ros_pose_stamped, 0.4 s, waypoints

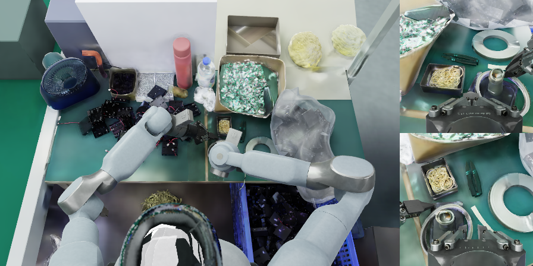R 483 -155 31, 39 -16 -91, -37 -93 0, 19. L 553 -95 26, 10 -70 -70, -99 -13 -1, 0. Camera -2 -41 1236, 43 1 -90, 0 -100 -1
right_pose: {position: {x: 0.4825, y: -0.1551, z: 0.0308}, orientation: {x: 0.958, y: -0.186, z: 0.212, w: 0.041}}
right_gripper: {position: 0.0191}
left_pose: {position: {x: 0.5531, y: -0.0948, z: 0.0258}, orientation: {x: 0.694, y: -0.609, z: 0.292, w: 0.251}}
left_gripper: {position: 0.0000}

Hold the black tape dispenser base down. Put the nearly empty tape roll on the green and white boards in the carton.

right_pose: {position: {x: 0.4815, y: -0.1548, z: 0.0267}, orientation: {x: 0.959, y: -0.186, z: 0.212, w: 0.041}}
right_gripper: {position: 0.0000}
left_pose: {position: {x: 0.5519, y: -0.0928, z: 0.0217}, orientation: {x: 0.696, y: -0.608, z: 0.289, w: 0.250}}
